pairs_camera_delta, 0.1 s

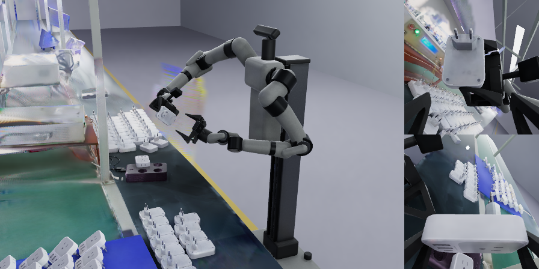R -160 -86 1912, 20 51 -84, -70 -52 -48, 82. L -85 -49 1904, -86 -47 21, 50 -85 18, 83. Camera 819, 0 -94 -34

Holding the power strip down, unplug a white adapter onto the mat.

R: position x=-2 y=-4 z=+1 rotation rx=+0.0 ry=-0.2 rz=+0.3 grip=-41 | L: position x=+0 y=+0 z=+0 grip=+1
